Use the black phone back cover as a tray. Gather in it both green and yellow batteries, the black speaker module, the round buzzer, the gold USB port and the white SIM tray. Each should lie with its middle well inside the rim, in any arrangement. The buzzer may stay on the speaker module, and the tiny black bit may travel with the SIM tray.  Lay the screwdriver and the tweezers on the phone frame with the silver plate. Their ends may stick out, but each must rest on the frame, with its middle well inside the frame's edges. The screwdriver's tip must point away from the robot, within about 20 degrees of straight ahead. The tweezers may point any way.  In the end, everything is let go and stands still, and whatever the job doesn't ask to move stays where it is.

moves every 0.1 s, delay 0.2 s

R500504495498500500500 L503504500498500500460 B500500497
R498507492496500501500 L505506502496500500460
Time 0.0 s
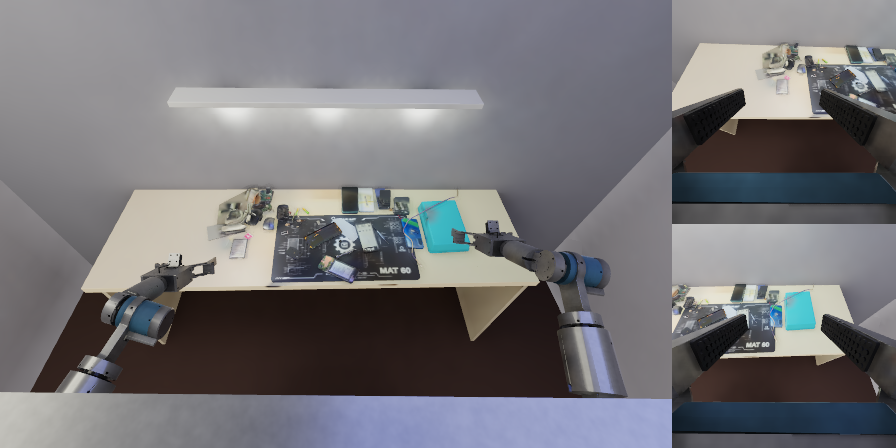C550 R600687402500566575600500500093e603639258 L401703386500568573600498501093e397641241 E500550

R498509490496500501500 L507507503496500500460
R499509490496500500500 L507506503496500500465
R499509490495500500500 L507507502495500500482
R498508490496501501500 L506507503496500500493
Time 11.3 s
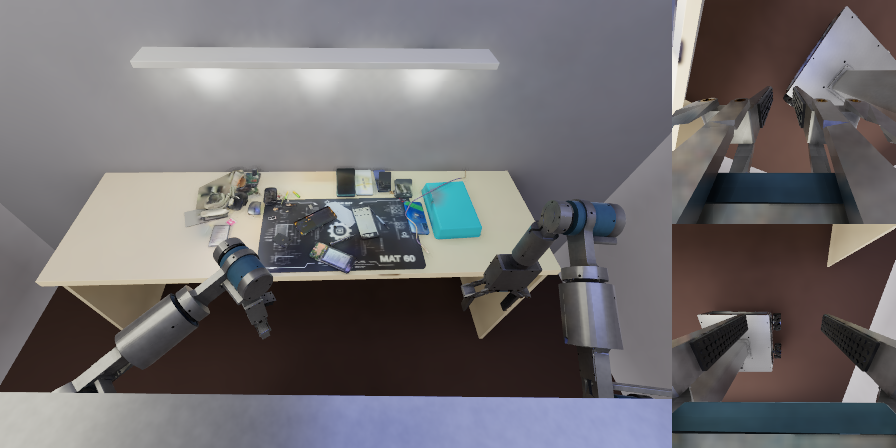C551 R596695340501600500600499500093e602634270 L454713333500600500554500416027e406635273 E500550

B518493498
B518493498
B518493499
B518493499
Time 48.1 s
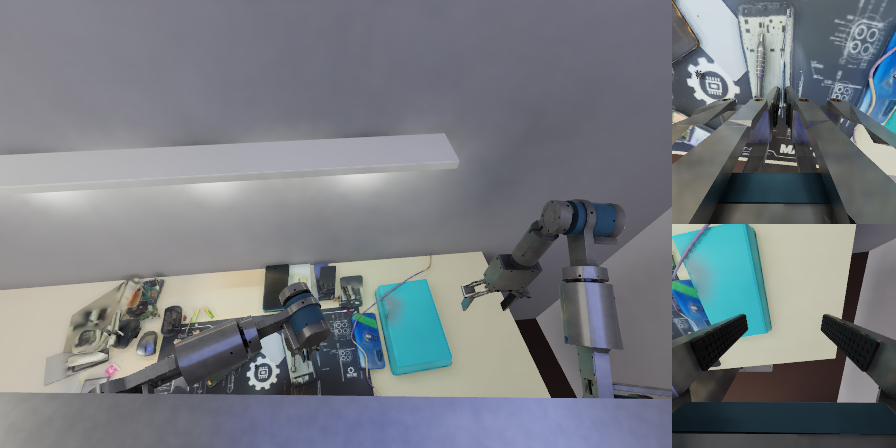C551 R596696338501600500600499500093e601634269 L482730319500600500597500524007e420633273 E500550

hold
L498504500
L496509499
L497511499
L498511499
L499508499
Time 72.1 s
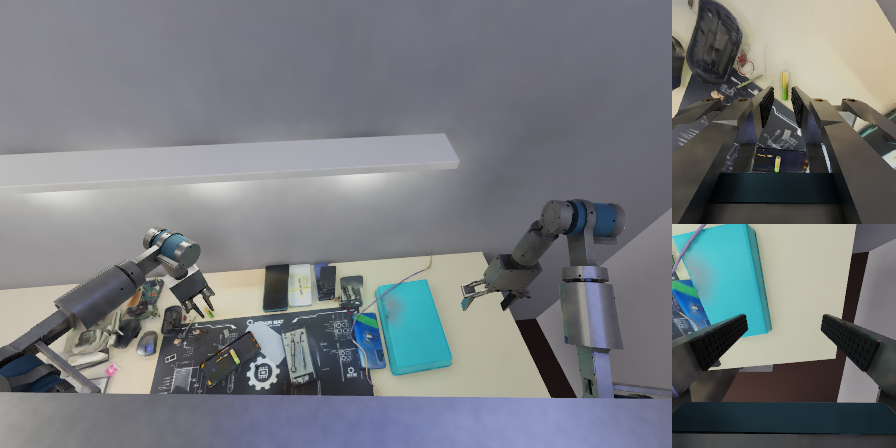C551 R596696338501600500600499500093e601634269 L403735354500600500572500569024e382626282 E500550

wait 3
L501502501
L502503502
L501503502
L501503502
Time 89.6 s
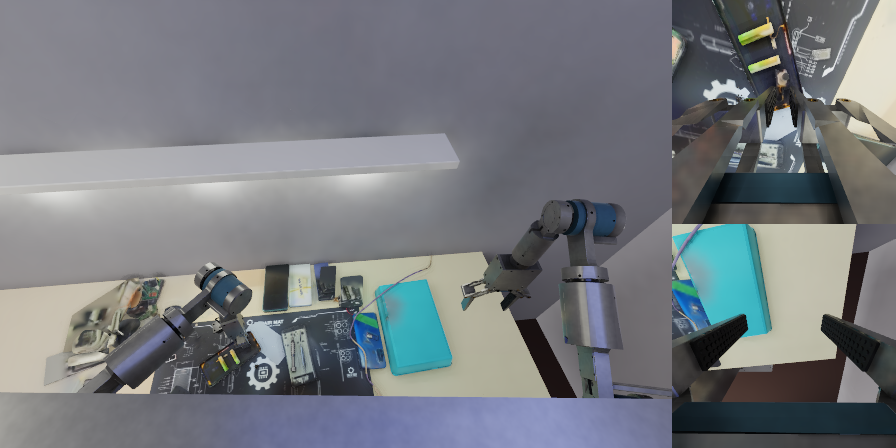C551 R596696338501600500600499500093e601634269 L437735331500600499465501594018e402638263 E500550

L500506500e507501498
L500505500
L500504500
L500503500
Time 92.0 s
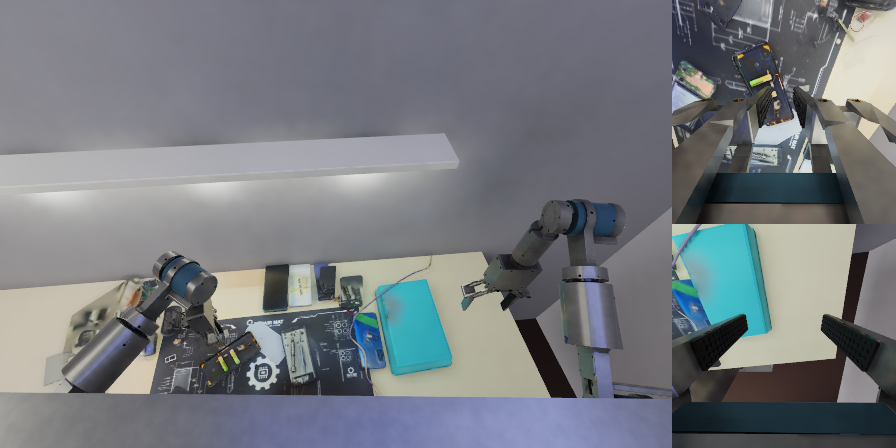C551 R596696338501600500600499500093e601634269 L422723328500600499469501595029e391639257 E500550

L401524481501493502500e450490468
L454509491501497501500e478494486
L491502498
hold
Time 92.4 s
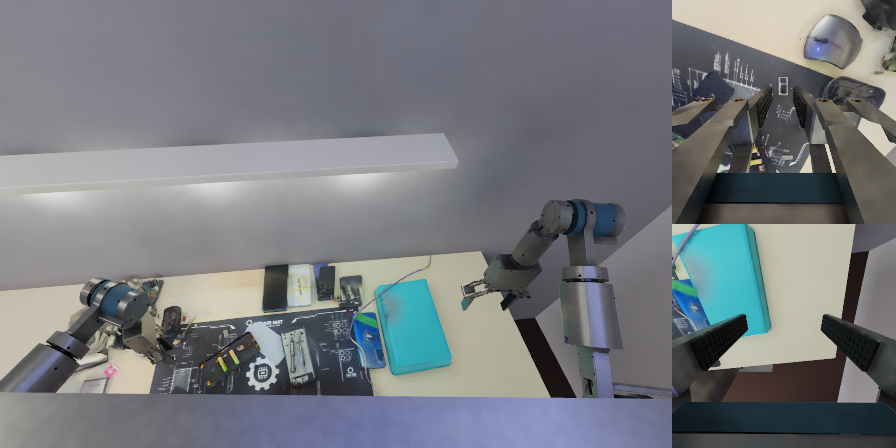C551 R596696339501600500600499500093e601634269 L385734321499600499460500592029e374636246 E500550

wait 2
L500502501
L501503501
L501504501
L500505501
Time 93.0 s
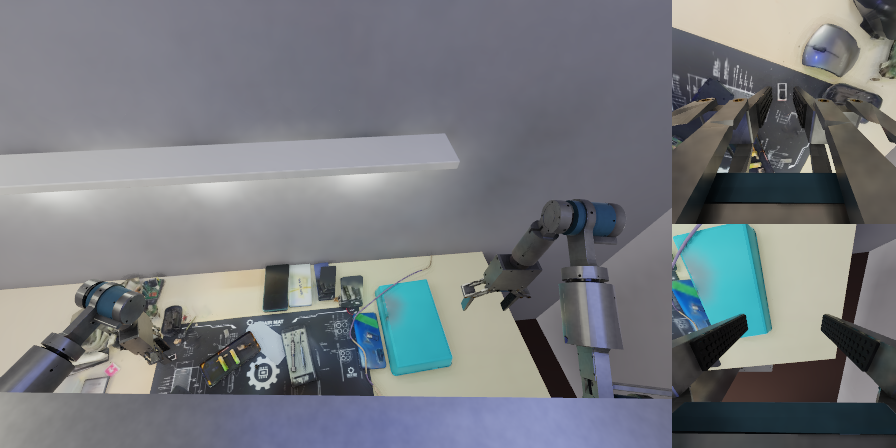C551 R596696338501600500600499500093e601634269 L384735321499600500460500592029e373636245 E500550

L500504501
L501503500
L501504500
L500505500
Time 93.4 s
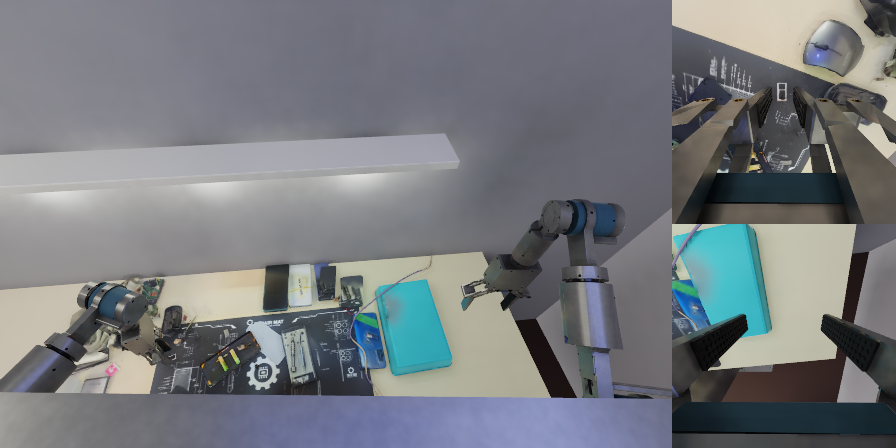C551 R596696338501600500600499500093e601634269 L384736321500600500460500592029e373636246 E500550

L500505500
L500503501
L500503501
L500504501
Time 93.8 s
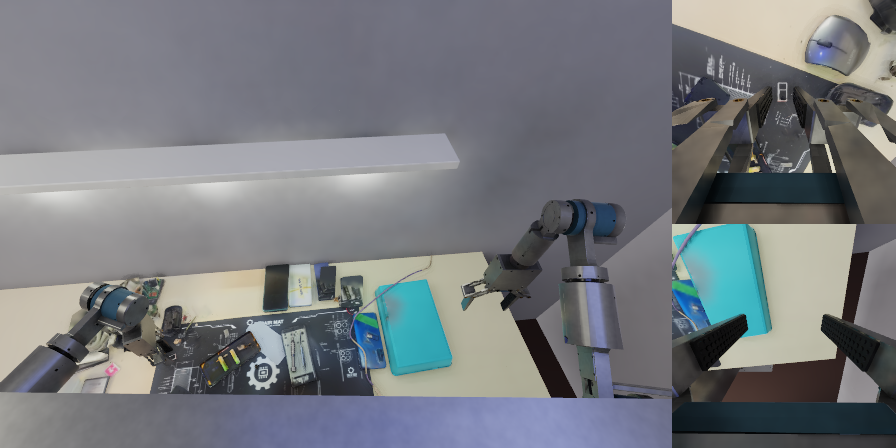C551 R596696338501600500600499500093e601634269 L385738321500600500460500592029e374636246 E500550

L500504500
L500503500
L500502500
L500502500
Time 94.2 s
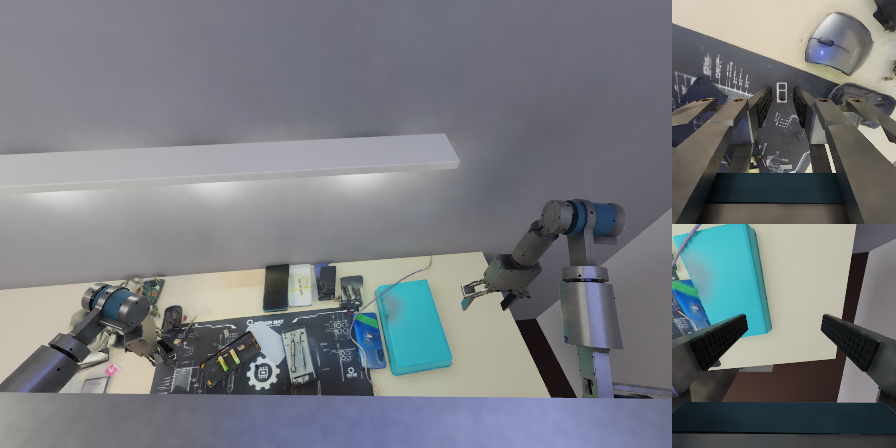C551 R596696338501600500600499500093e601634269 L385739321500600500460500592029e374636246 E500550

L501502500
L500502500
L500502500
L500502500
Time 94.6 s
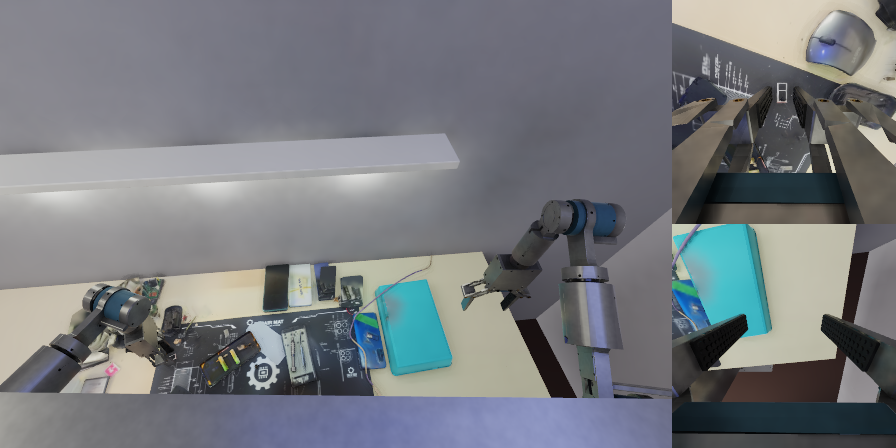C551 R596696338501600500600499500093e601634269 L385740321500600500460500592029e374636246 E500550

L500502500
L500500500
hold
hold
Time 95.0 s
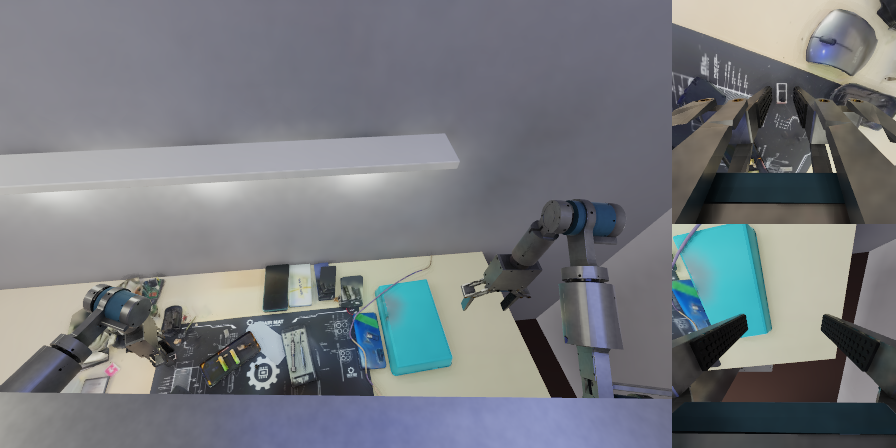C551 R596696338501600500600499500093e601634269 L385740321500600500461500592030e374636246 E500550

hold
L500501500
L500502500
L500501500500500500495
L500500501500500500495
L500501500500500500495
L501501501500500500490
L500501501500500500495
L500500501500500500490
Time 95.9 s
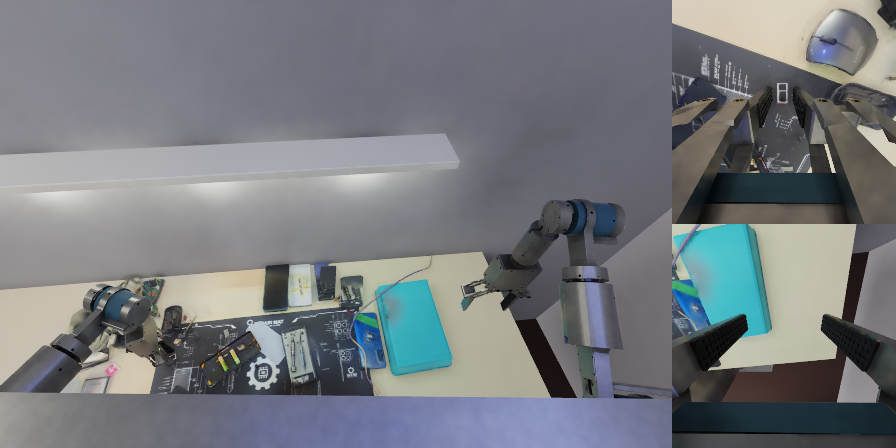C551 R596696338501600500600499500093e601634269 L385740321500600499461501592027e374636246 E500550

L501499499500500500490
L500500500500500500495
L500500501500500500493
L500500501500500500495
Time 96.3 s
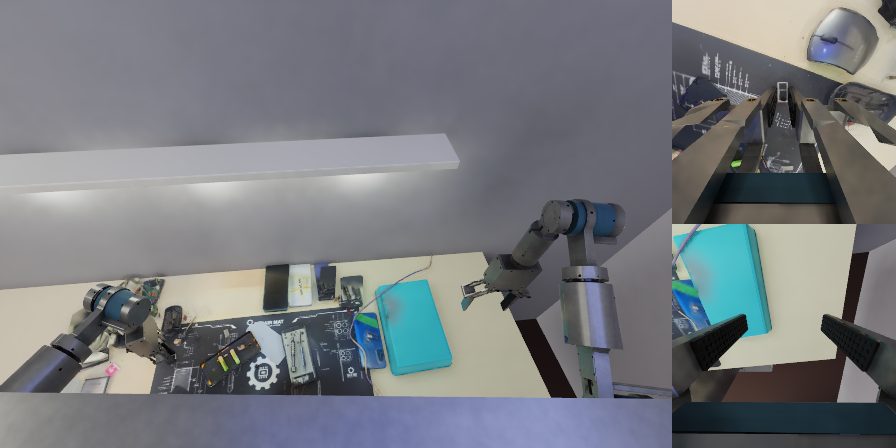C551 R596696338501600500600499500093e601634269 L385740321500600499461501592015e374636246 E500550

L500501500500500500495
L500495500500500500505
L500488500
L511483497500503500500
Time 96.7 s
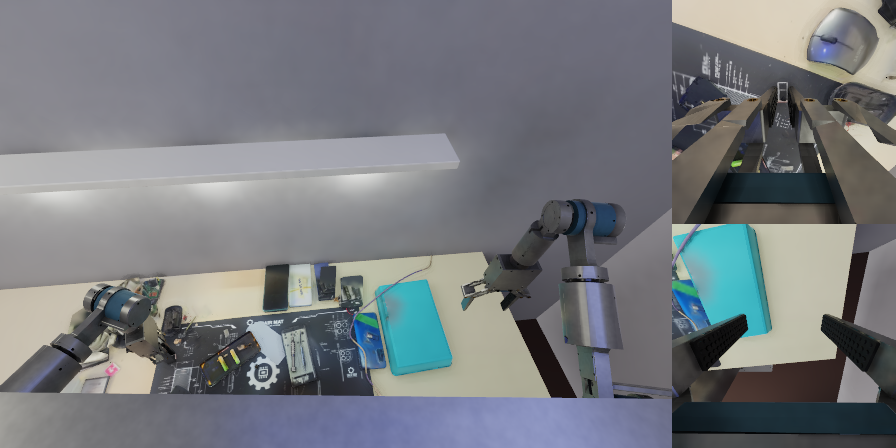C551 R596696338501600500600499500093e601634269 L385740321500600500461500592014e374636246 E500550

L521480494500506500500
L514489496500504500500
L503498499
hold
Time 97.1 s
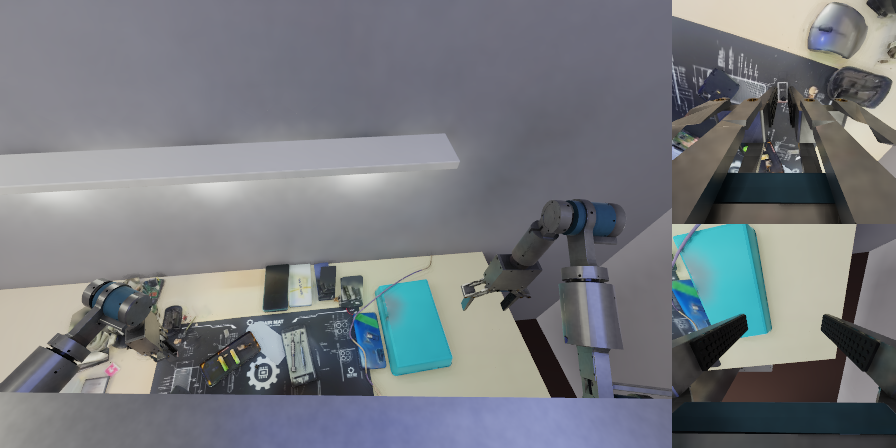C551 R596696338501600500600499500093e601634269 L390733321500600500465500594014e374637245 E500550

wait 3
L506501499
L512501498
L514501497
L514502497
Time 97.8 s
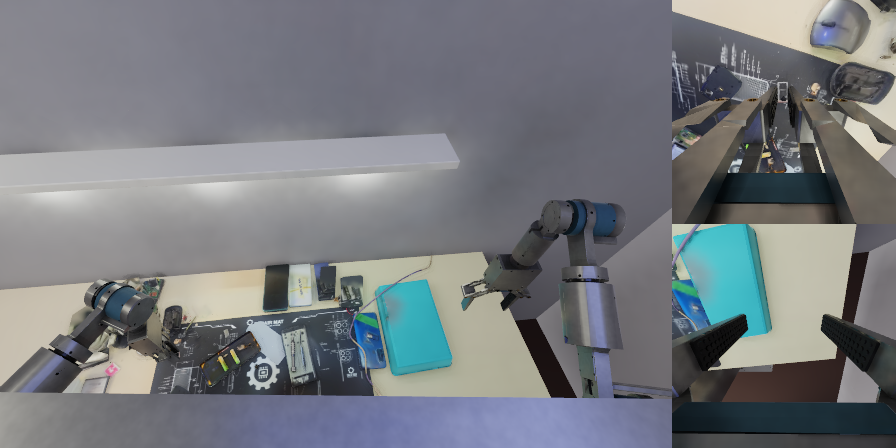C551 R596696338501600500600499500093e601634269 L392732320500600500465500594014e375637245 E500550

L514502497
L514501497
L514501497
L514502498
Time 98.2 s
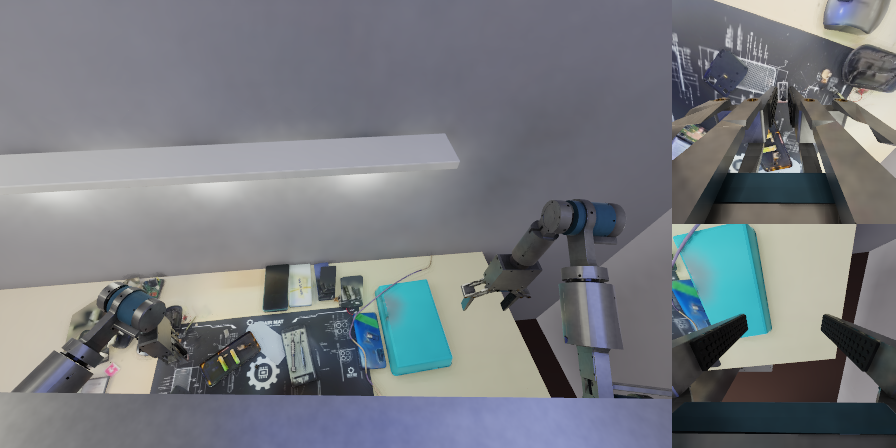C551 R596696338501600500600499500093e601634269 L398733319500600500465500594014e378638244 E500550

L513501498
L513501497
L514502497
L513501497
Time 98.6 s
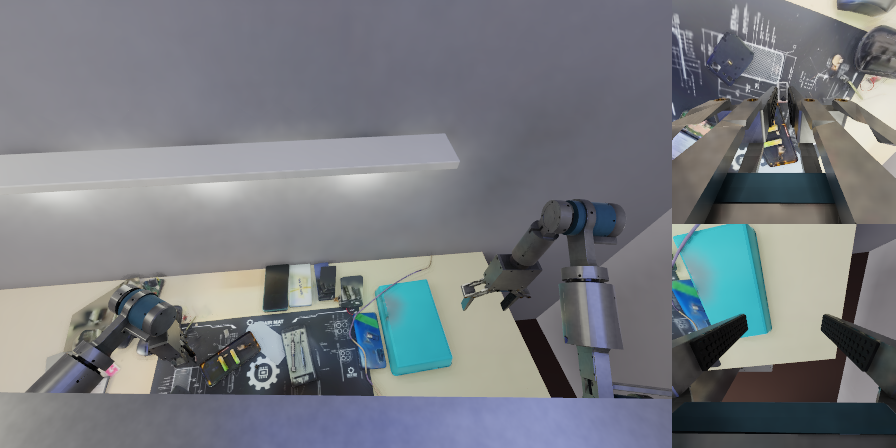C551 R596696338501600500600499500093e601634269 L403733318500600500465500594014e381639244 E500550

L513501497
L512501498
L510501498
L509501498
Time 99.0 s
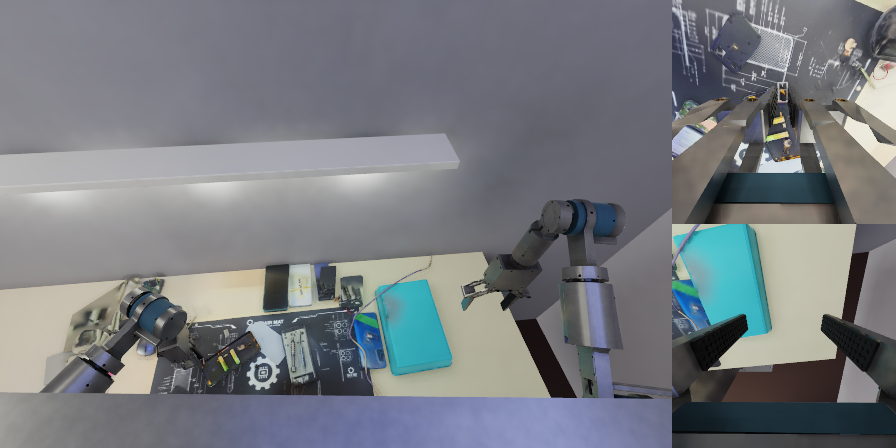C551 R596696338501600500600499500093e601634269 L408734316500600500466500594014e384640243 E500550

L509501498
L507501499
L506502499
L505503499
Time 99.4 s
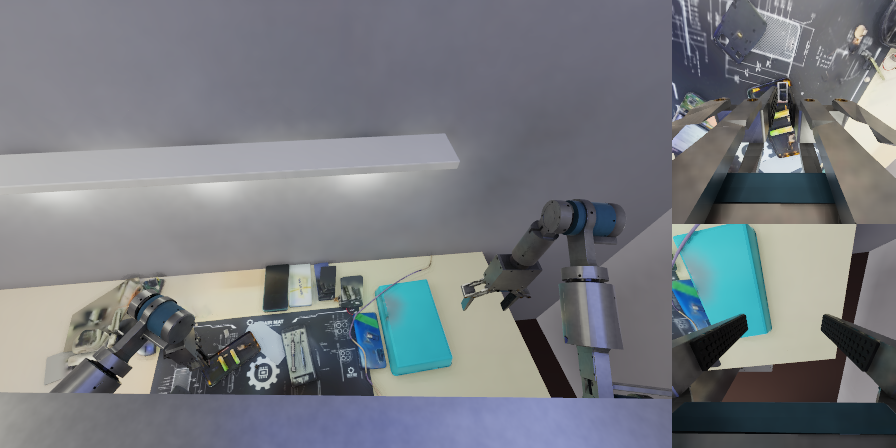C551 R596696338501600500600499500093e601634269 L412734316500600500466500594014e386641243 E500550

L505504499
L504503499
L503502499
L502502500
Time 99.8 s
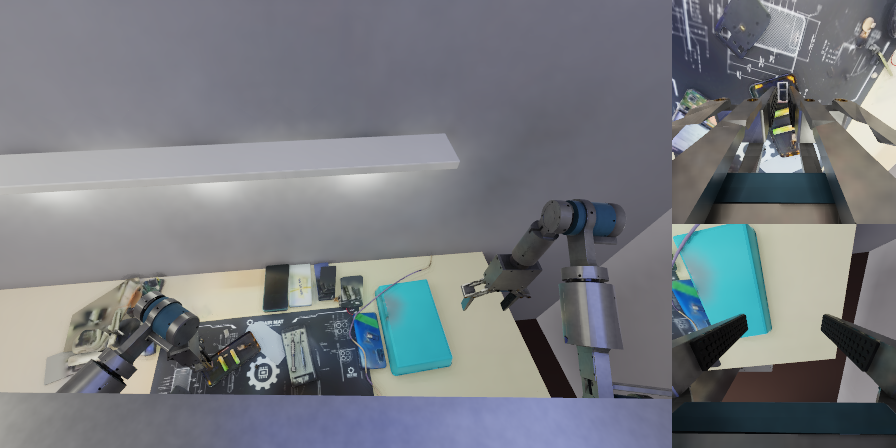C551 R596696338501600500600499500093e601634269 L414735315500600500466500594014e387641243 E500550

L502503500
L503504500
L502503499
L501503500
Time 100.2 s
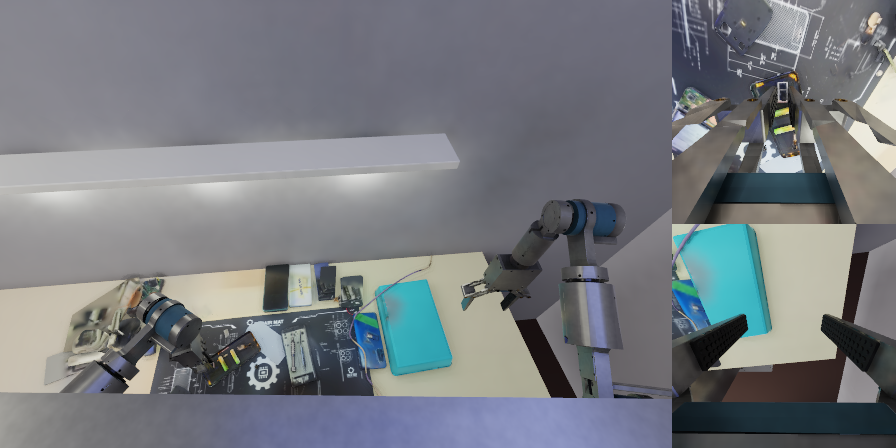C551 R596696338501600500600499500093e601634269 L415736314500600499466500594014e388641243 E500550

L501505500
L500504500
L500504500
L500504500
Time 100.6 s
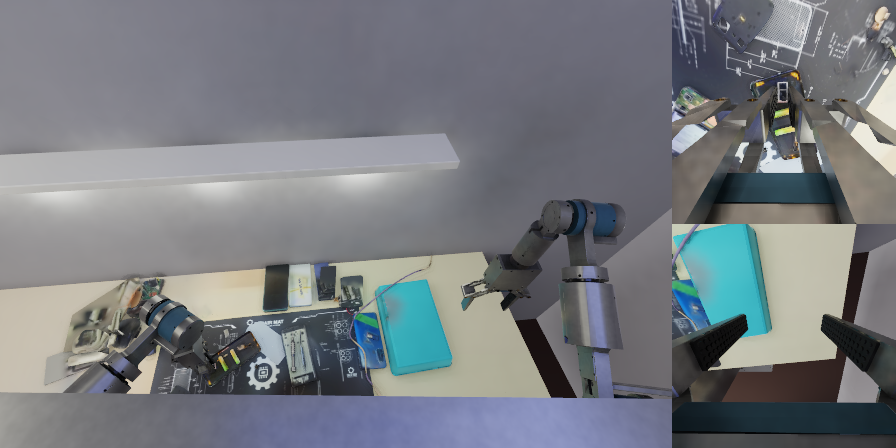C551 R596696338501600500600499500093e601634269 L416737314500600499466500594014e388641243 E500550

L500503500
L500503501
L501503501
hold
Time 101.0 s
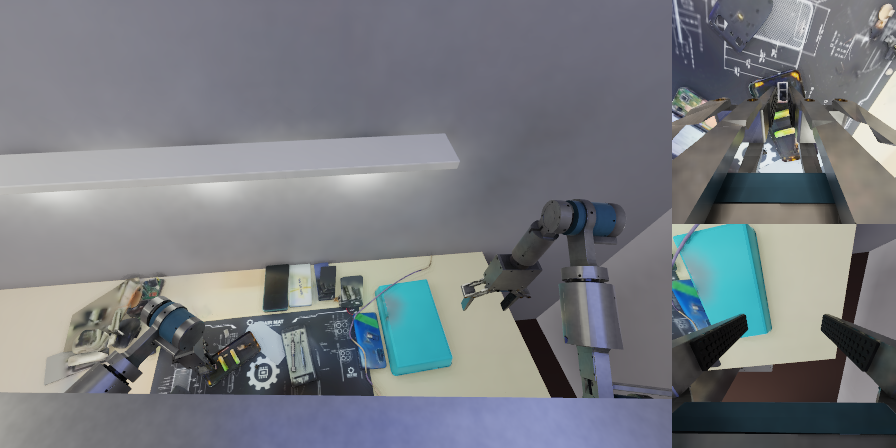C551 R596696338501600500600499500093e601634269 L416739314500600499466500594014e388641243 E500550

hold
hold
hold
L500500500500499500514
L500500500500499500506
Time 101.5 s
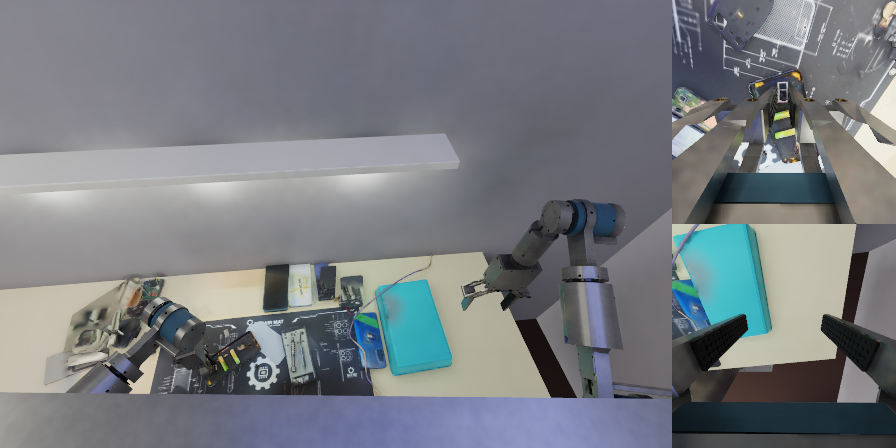C551 R596696338501600500600499500093e601634269 L416739314500600499466501594014e389641243 E500550

hold
hold
hold
hold
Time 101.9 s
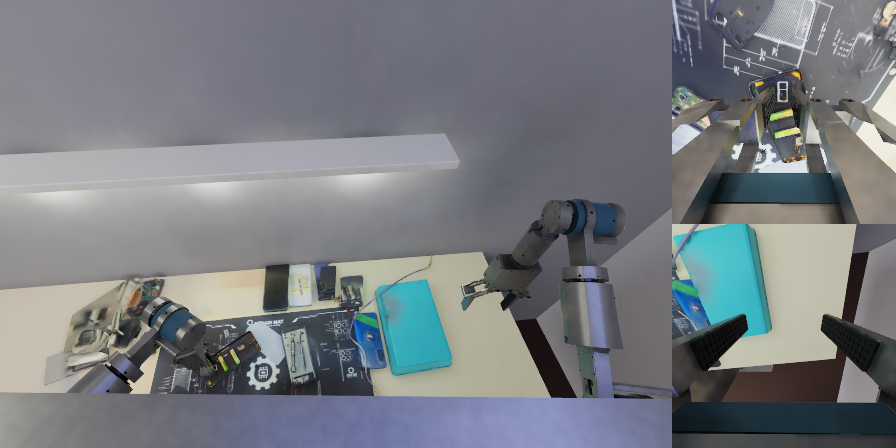C551 R596696338501600500600499500093e601634269 L416739314500600499465501594021e389641243 E500550

L500494500
L500488500
L500475500500500500540
L500464500500500500540
L500460500500500500540
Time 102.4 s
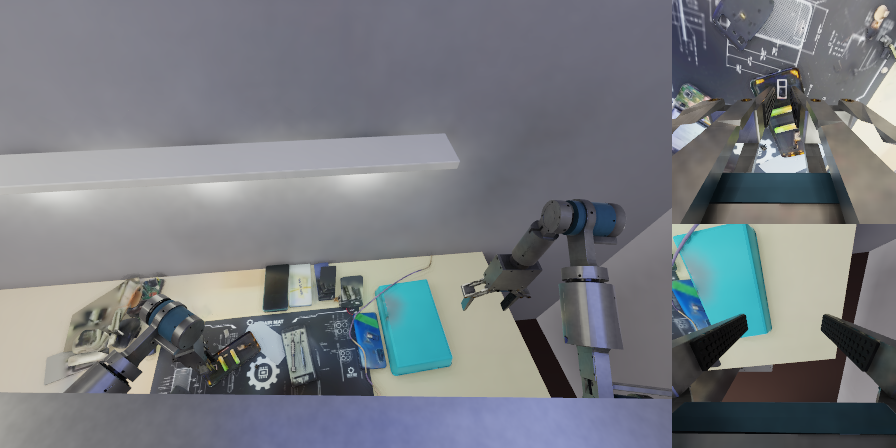C551 R596696338501600500600499500093e601634269 L417735314500600500465500594026e389641243 E500550

L500460500500500500540
L500478500500500500530
L500496500500500500516
hold
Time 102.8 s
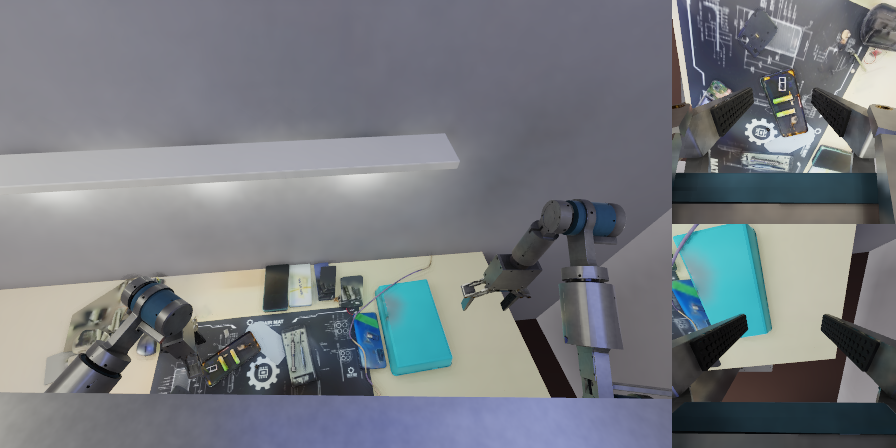C551 R596696338501600500600499500093e601634269 L416719315500600500465500594083e389641244 E500550

hold
hold
hold
hold
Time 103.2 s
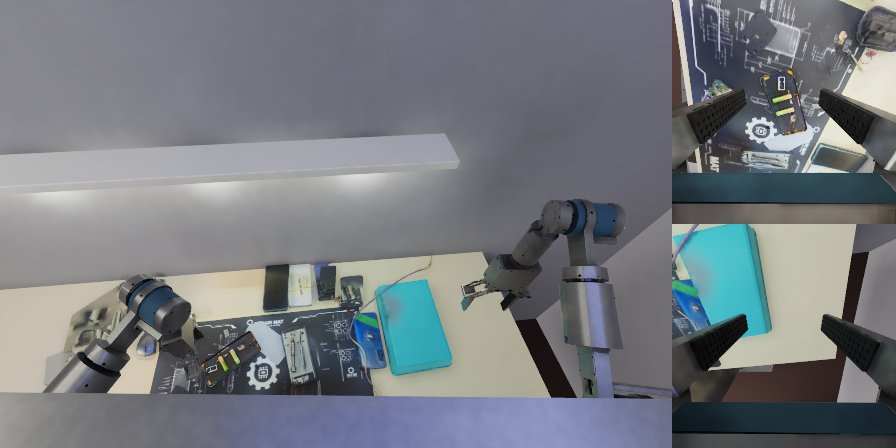C551 R596696338501600500600499500093e601634269 L416718315500600500465500594091e389641244 E500550

hold
hold
hold
hold
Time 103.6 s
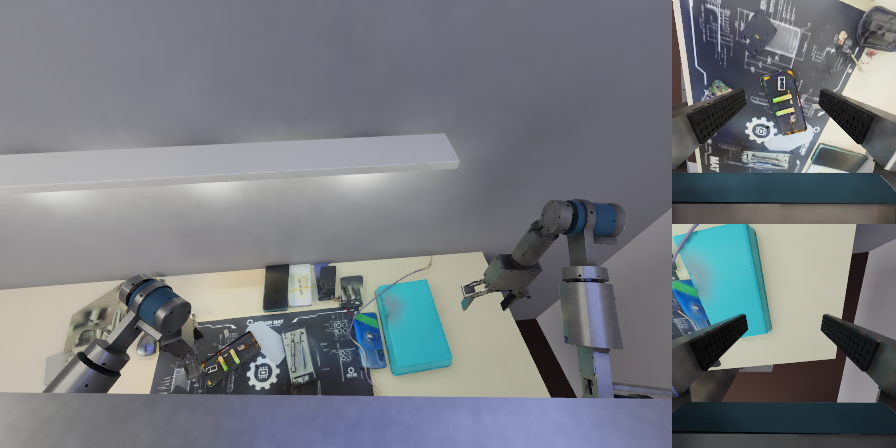C551 R596696338501600500600499500093e601634269 L416718315500600500465500594091e389641244 E500550

hold
hold
hold
hold
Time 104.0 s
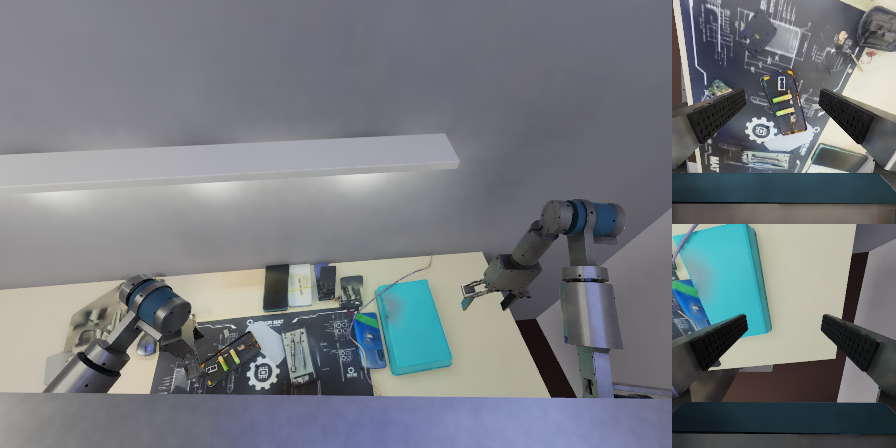C551 R596696338501600500600499500093e601634269 L416718315500600500465500594091e389641244 E500550

done
